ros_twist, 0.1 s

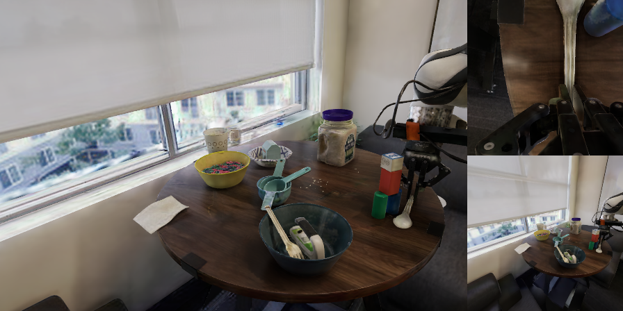R 453 -128 14, -4 29 -96, 99 15 0, 10. Camera 292 604 423, 69 -61 -39, -69 -72 -9

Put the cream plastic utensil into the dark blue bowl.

twist: {linear: {x: 0.022, y: 0.008, z: 0.004}, angular: {x: 0.02, y: -0.03, z: 0.00}}
gripper: {position: 0.000}
